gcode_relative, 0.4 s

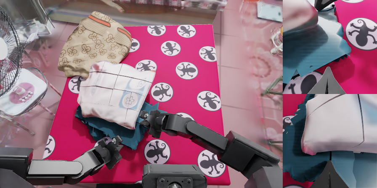R 339 54 71, 23 72 -66, 96 -27 4, 0. L 238 143 54, 47 -53 -71, -75 -66 -1, 0. Camera 85 44 849, 46 2 -89, 3 -100 -1

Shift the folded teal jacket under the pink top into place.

T1 G91 G1 X0.6 Y-0.5 Z-0.5 A-0.3 B0.0 C-0.2 S0.0
